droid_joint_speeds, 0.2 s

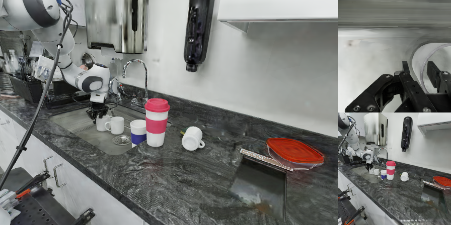R joints 41 47 -11 -96 34 146 95, 586 372 69, 0 21 -98, 100 -1 0, 32. Camera 11 -474 520, 80 48 -36, 54 -84 8

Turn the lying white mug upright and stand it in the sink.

[0.12, -0.48, -0.17, -0.41, -0.08, 0.06, 0.13, 0.63]
